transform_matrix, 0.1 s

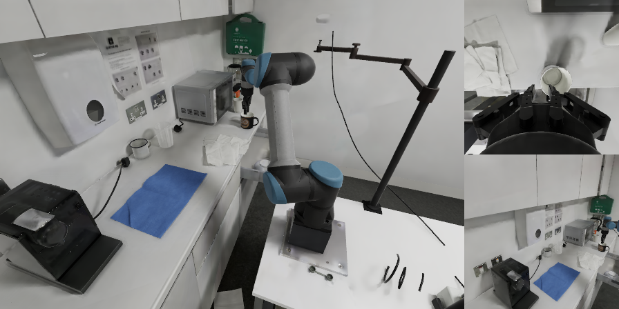R 461 -599 135, 0 0 -100, -3 -100 0, 32. Camera 112 657 707, 27 -77 -58, -94 -33 0
matrix: 1.000 -0.026 0.003 0.461 -0.026 -1.000 -0.005 -0.599 0.003 0.005 -1.000 0.135; gripper: 0.032

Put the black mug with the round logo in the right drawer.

matrix: 1.000 -0.010 -0.001 0.464 -0.010 -1.000 0.003 -0.598 -0.001 -0.003 -1.000 0.105
